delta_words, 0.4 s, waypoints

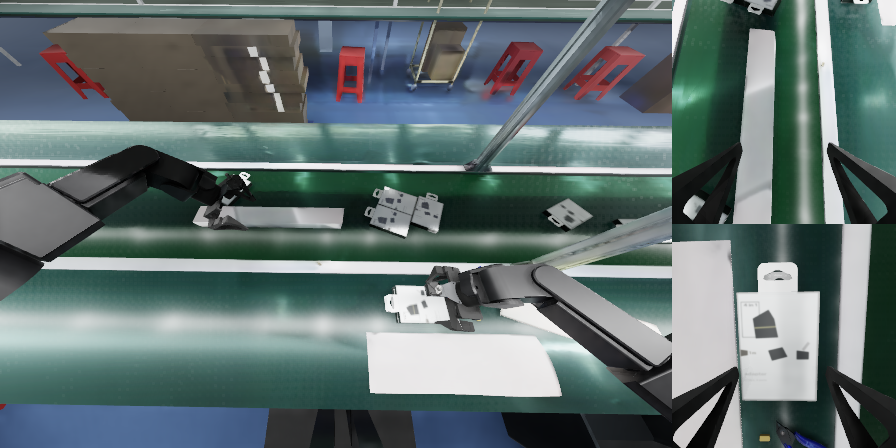R 264 533 78, -34 94 -2, 3 4 100, 99. L -253 452 303, 58 82 0, 0 0 -100, 98. Base. Camera 590, 0 86 51, 100 0 0

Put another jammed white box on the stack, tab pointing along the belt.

R left 35 up 13 away 74 tipaway 2 cw 5 open 1 L right 0 tipright 1 open 2 B500500499
